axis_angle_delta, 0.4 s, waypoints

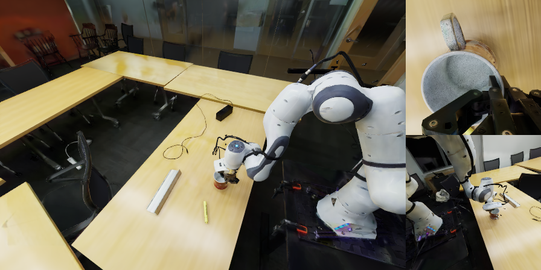R 507 -81 102, 5 -7 -100, -92 39 -7, 6. Camera 494 433 978, 21 -68 -70, -96 -28 -1

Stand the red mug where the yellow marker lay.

position: 0.4 0.7 -1.2; rotation: 0.26 -0.32 0.91 7.1; gripper: 0.0
